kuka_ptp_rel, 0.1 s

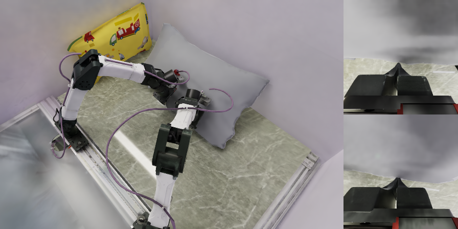R joints 30 128 99 -36 8 17, 433 -65 35, 42 8 -90, 21 -98 1, 0. L joints -26 123 92 -36 -13 -24, 432 121 47, 44 3 -90, 1 -100 -3, 0. Camera -17 -402 951, 39 41 -83, 72 -69 0

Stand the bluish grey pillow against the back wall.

R: PTP_REL {A1 -0.01, A2 0.07, A3 -1.80, A4 3.22, A5 0.36, A6 -0.46}
L: PTP_REL {A1 0.09, A2 0.04, A3 -1.42, A4 3.06, A5 -0.53, A6 0.56}
